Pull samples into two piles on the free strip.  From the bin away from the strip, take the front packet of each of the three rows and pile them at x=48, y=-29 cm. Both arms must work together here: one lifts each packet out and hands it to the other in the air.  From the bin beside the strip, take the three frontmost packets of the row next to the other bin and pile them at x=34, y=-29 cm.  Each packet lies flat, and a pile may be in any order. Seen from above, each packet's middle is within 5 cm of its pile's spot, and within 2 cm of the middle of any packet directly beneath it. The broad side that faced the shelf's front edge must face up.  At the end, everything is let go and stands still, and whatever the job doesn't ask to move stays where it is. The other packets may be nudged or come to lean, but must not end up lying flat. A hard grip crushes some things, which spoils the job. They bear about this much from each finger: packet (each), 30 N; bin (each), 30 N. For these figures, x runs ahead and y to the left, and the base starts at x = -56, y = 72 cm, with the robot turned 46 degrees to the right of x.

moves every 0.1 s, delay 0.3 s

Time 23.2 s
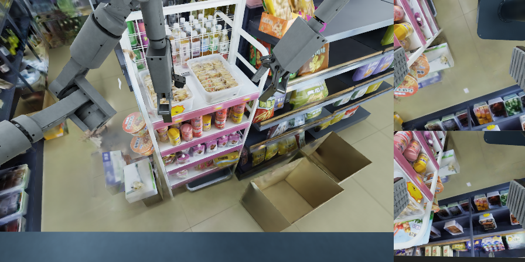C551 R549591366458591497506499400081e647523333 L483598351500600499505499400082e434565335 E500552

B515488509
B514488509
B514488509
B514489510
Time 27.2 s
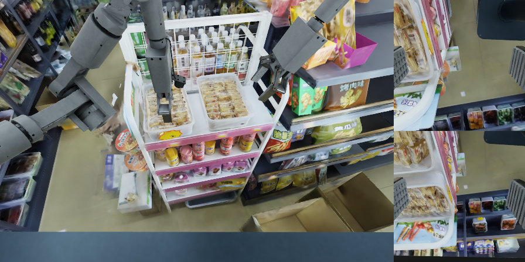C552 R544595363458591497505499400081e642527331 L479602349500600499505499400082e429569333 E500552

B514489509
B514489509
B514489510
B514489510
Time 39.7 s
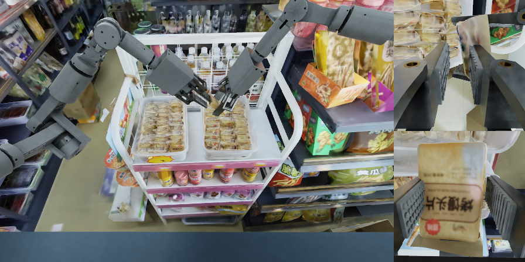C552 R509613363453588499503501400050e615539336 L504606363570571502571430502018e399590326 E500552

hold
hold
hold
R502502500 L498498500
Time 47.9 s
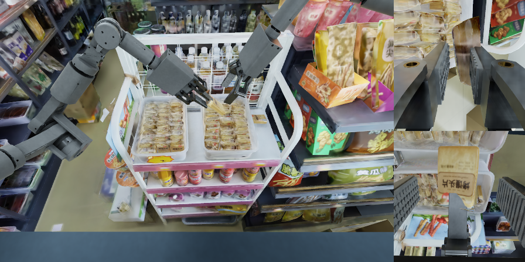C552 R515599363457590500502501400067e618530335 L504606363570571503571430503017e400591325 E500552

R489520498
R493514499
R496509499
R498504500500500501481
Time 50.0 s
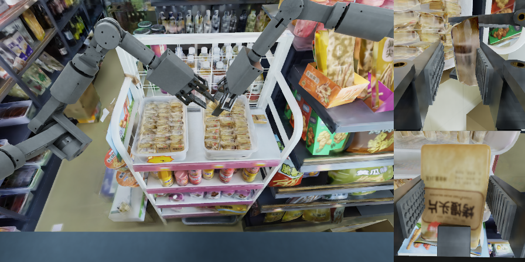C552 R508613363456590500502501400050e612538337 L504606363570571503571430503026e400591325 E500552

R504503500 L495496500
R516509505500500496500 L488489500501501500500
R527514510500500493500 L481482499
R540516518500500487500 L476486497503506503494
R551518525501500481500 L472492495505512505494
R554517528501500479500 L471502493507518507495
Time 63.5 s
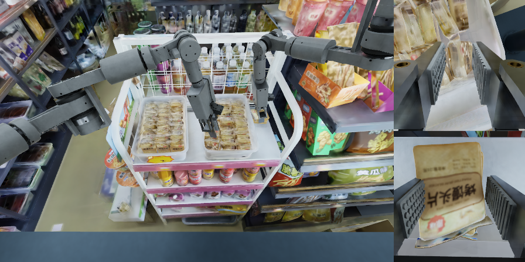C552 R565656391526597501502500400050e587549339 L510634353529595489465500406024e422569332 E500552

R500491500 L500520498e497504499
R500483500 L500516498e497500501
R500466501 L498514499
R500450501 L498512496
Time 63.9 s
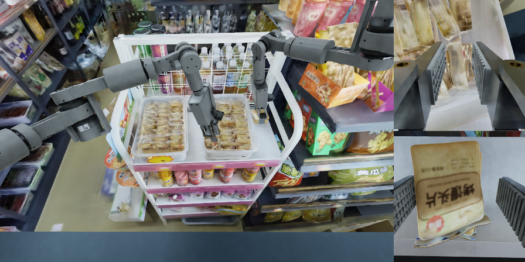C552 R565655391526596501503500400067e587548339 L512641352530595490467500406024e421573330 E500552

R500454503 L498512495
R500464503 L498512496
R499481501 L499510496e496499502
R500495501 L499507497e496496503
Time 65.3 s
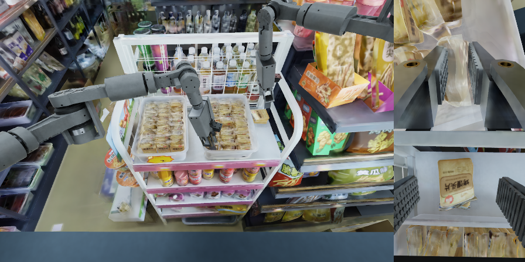C552 R564632391526597501503500400067e592535339 L510651349530595490468500405017e419575330 E500552

R492476489500500508500 L501453502499497498500
R492474488500500508500 L501452504497493497500
R491474488500500509500 L500465506495486496500
R491474489500500509500 L500478507493480494500
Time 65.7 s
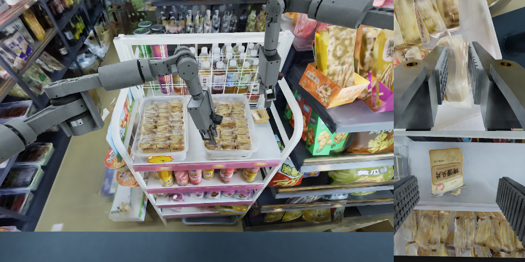C552 R562628387519598500503499400067e598532339 L510641349529595490468500405017e418570332 E500552

R492475489500501508500 L498486506491478493500
R491475488500501508500 L497490506491477492500e473510501
R485477487500500510500 L497491507491476492500
R480479487500500511500 L496492508490476493500
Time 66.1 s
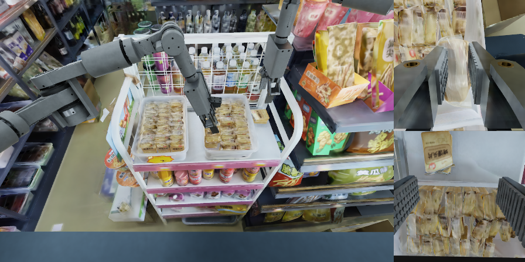C552 R557615381504600499503499400067e609525336 L510625351539592489493492401017e412567335 E500552

R473482485500500512500 L497491507490476492500
R467485485500500514500 L497491507490476492500
R466486485500500514500 L497492506490476493500
R466486485499500514500 L497491507491476493500
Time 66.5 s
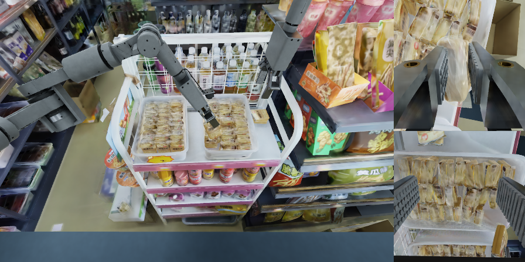C552 R548605376488599500503500400067e617522334 L509621354552585494528476407017e401572335 E500552

R466486484499500514500 L497491506491476492500
R466486485500500514500 L497491506490476492500e490523487
R470491487500500512500 L497492506490476492500e495523487
R474496489499500509500 L498491506491476492500
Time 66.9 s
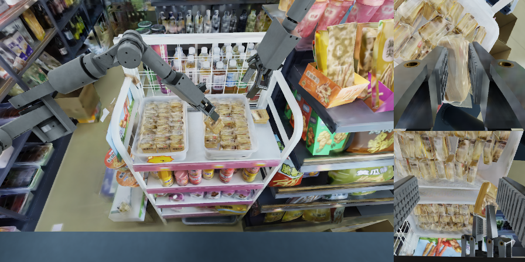C552 R532599369467594499503500400067e622524332 L509617357562578504557458429017e393579332 E500552

R481505493499500505500 L497492505491477493500
R486512497500500502500 L497491507490476493500
R491510498 L498491506491477492500
R495507499 L499492505492479493500
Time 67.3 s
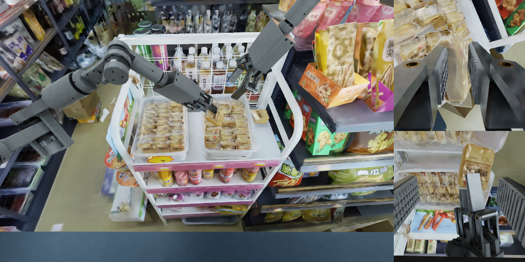C552 R520595365452588500502501400067e625527332 L507613361567572518572442462017e390588327 E500552

R498504500 L499495502494485495500
L500496501496491496500
L500498501498496498500
hold
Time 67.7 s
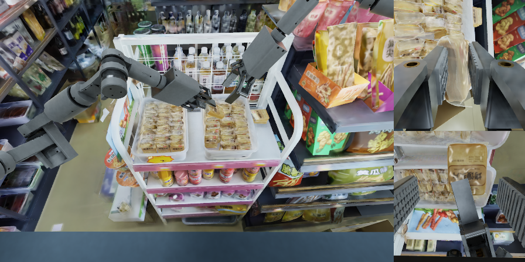C552 R517599364451587500502501400067e623529333 L506609364566568531573432496017e393594323 E500552

hold
hold
R497505500
R494511500
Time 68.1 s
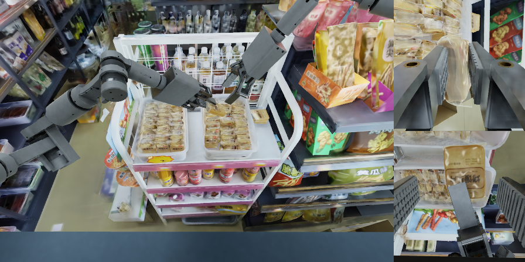C552 R517599364451587500502501400067e623530333 L506608364566568533571430502017e394595322 E500552

R489518499
R485524499
R486522499
R489519499
R493513499
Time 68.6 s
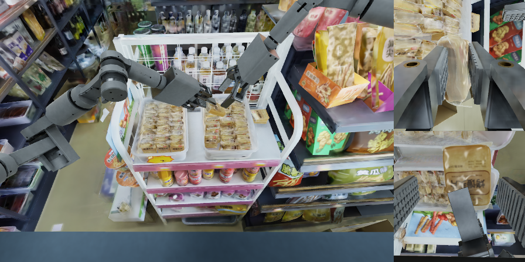C552 R513605364450587500502501400067e620533334 L506608364566568533571430502017e394595322 E500552

R495508498
R497504499500500500481
R500501500500500500481
R500499500500500500487
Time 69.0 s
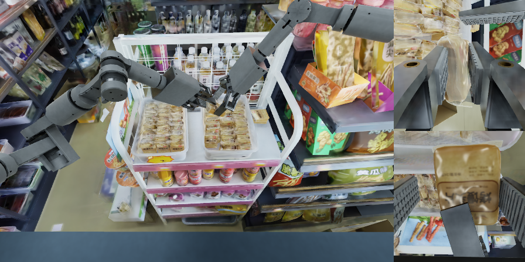C552 R509612364451587500502501400067e617537335 L506608364566568533571430502017e394595322 E500552

hold
hold
hold
hold
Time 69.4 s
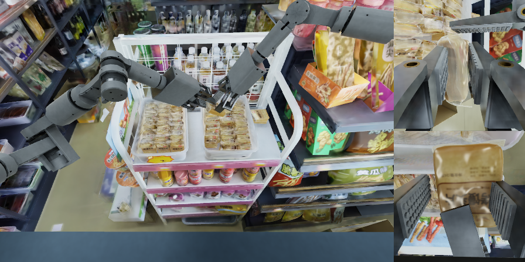C552 R508613364451587500502501400050e616538336 L506608364566568534571430502017e394595322 E500552

hold
hold
hold
L500500500500500500509
L500500500500500500509
L500500500499500500507
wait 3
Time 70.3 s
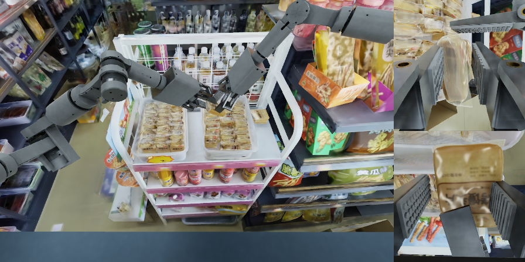C552 R508613364451587500502501400050e616538336 L506608364566568534571430502023e394595322 E500552

hold
R502502500 L498497498
R504504500 L496495497
R517510499500500496500 L490489495
R529514499500500492500 L484483492501501501500
R544517498500500484500 L486486493503507503500
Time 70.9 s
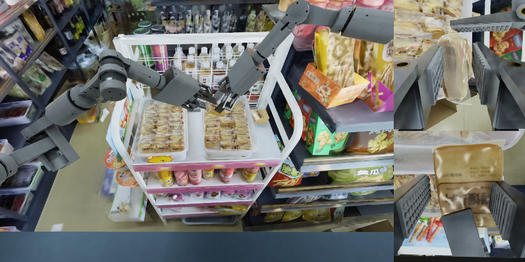C552 R509613364450587499502501400050e616537335 L506608363566568533571430502024e394595322 E500552

R556518496501500478500 L489491494505512505500
R560516496502499475500 L496501498508517508500
R562517496501499473500 L503510501509523510500
R561517496501500474500 L505513502509524511500
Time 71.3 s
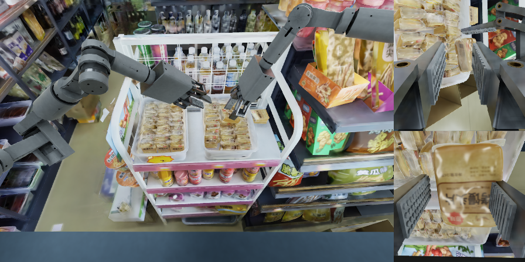C552 R525621362468595499502499400050e617535335 L501603359566569530573432494024e390591325 E500552

R559517495501500475500 L505513503510524511500
R547525499501500480500 L505513502510525511500
R535533502501499485500 L506513502510525511500e516483509
R519542503500499492500 L506513503510524510500e520484508
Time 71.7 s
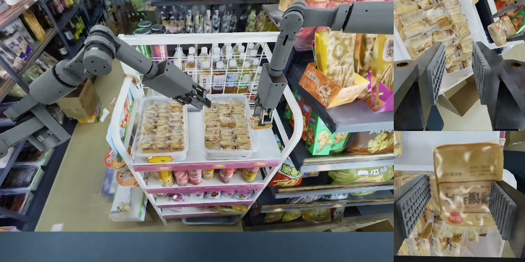C552 R550628360503600500502500400050e613528336 L501606359564574519575444464024e388584329 E500552

R507550503 L507513501509524510500
R503549500 L507513502509525511500
R502545499 L507512502510525511500
R500534498 L507513502510525511500
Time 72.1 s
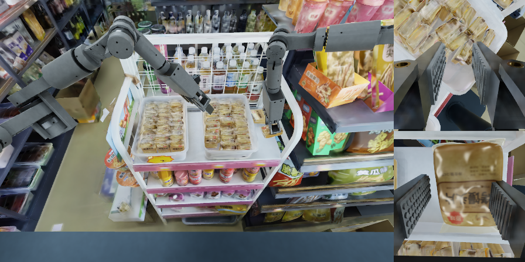C552 R565641362526597502503501400050e607534338 L503612360557582508560465429024e394576334 E500552

R500524498 L507513501510525511500
R501514499 L506515501509522510500
R500508499 L505517501508519509500
R500503500 L504520501505512506500
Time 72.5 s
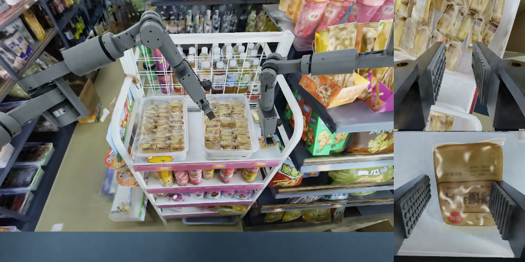C552 R566661362526596501502500400050e604546338 L506618361544590501531486406024e405568336 E500552

L502523501502506503500
L500520500501503501500
L500515499
L500509499
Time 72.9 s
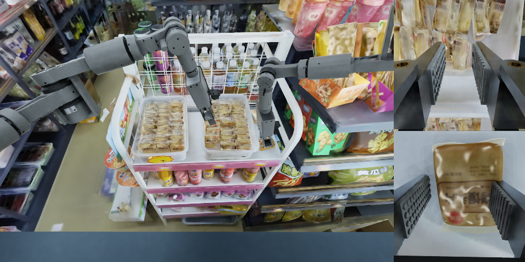C552 R566664362526597501502501400050e603548338 L508626361532595501504500400024e415564336 E500552

L500504499
hold
hold
hold
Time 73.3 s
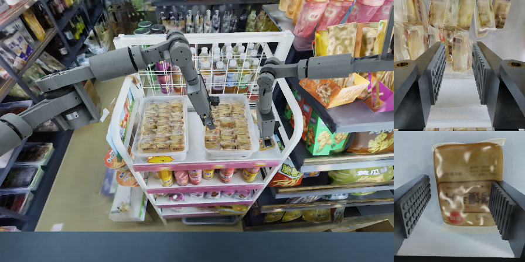C552 R566664362526597501503501400050e603548338 L508633361531595501502501400024e415567334 E500552

hold
R500500500500500500519 L500506500
R500500500500501500519 L500511500
R500499500500500500514 L500518500
R500498500 L501522499
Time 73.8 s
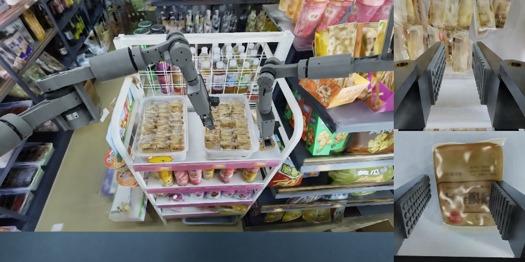C552 R566664362526597501503501400052e603548338 L508633361532595501502501400024e415568334 E500552

R500494499 L500520498
R500490500 L500516499
R500474500 L499513498e499501500
R500460501 L500512495e498500500
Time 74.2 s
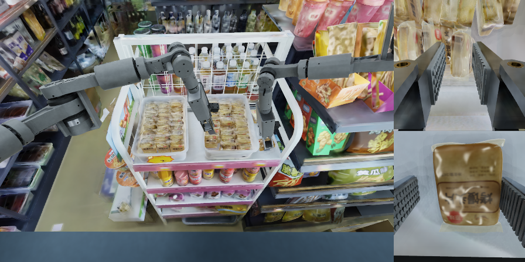C552 R566664361526597501503500400067e603548338 L508641361532595501502501400024e416571333 E500552

R499449502 L499511495
R500442502 L499511494
R499453503 L500509496
R499466503 L500507496
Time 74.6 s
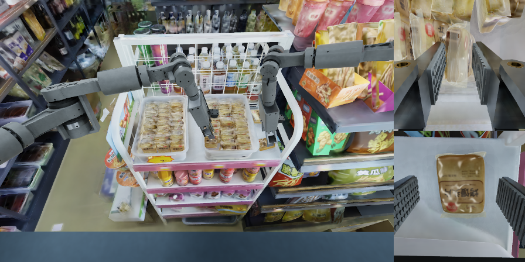C552 R566655361526596500503499400067e605542338 L508646361531595501502501400024e415573332 E500552

R500483501 L500503497499500500490
R500496500 L500501498499500500490e499494503
L500500499500500500494e498494503
hold
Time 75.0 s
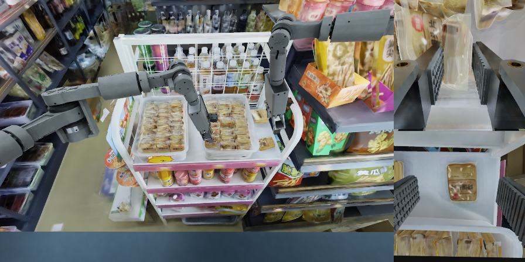C552 R566634361526596501503500400067e608530337 L508650359531595501502501400023e414575331 E500552

hold
hold
hold
hold
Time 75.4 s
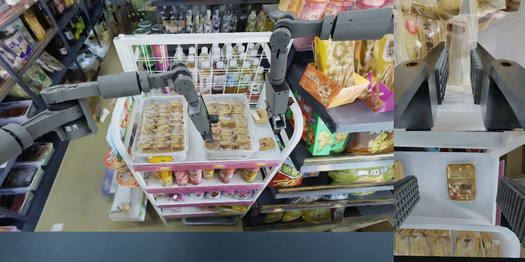C552 R566633361526597501503500400067e608529337 L508651358531595501501500400017e414574332 E500552

R498496501500501501500 L500494500
R496492501500501503500 L500488500
R494485501500500505500 L500471500
R492478502500500507500 L501456500
R491475503500500508500 L501452502499495498500
R491475503500500508500 L501452503497491496500
R490475503500500508500 L500465504495485493500
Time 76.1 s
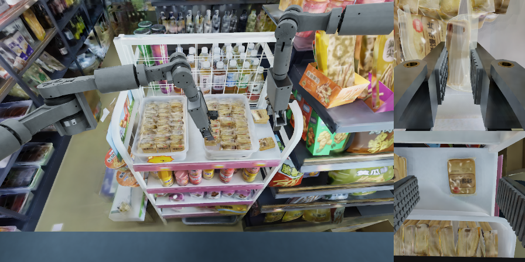C552 R564629361521598500502500400067e611527336 L508643357530595500502500400017e414570334 E500552

R490474503500500508500 L500478504492479490500
R490474503500500509500 L498486503491477490500
R490474503500500509500 L497489504490475490500
R485477503500500510500 L498489503490475489500
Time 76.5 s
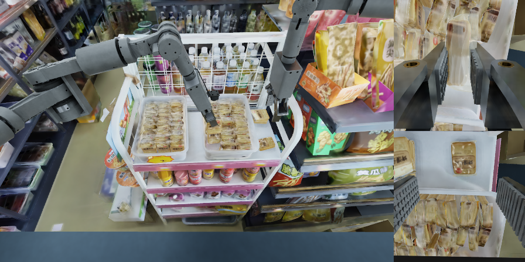C552 R559618362508600500503500400067e617522334 L508625358538592500521492402017e409564337 E500552

R479480503500500511500 L498489503490475489500
R471482502499501512500 L498489503490476489500
R466485502499501514500 L497490503491476489500e484526489
R465486502500500514500 L497490503491475489500e488527487
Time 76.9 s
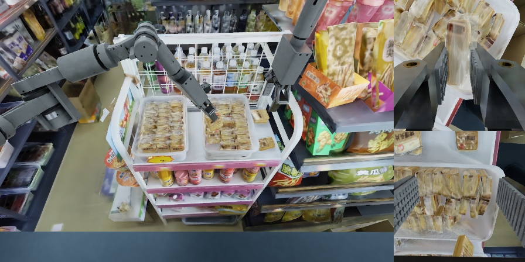C552 R553607363493600500503500400067e623519331 L508620360552586505553472420017e399571336 E500552

R465486501500500514500 L498489502490475489500
R464486501499500514500 L499489501490476489500
R464487501499500514500 L499489502490476489500
R468492501500500512500 L498491502490477490500
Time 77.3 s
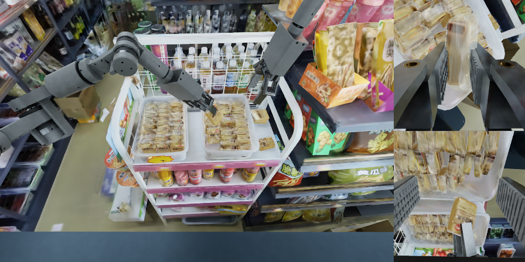C552 R537600365472596500502501400067e624520331 L507615362561577515573452452017e392581331 E500552

R473497500500500509500 L499491502491478490500
R480505500499500505500 L500493501494484493500e508518487
R486511499499499502500 L500496499496491495500e508512491
R491510499 L501498499498496497500
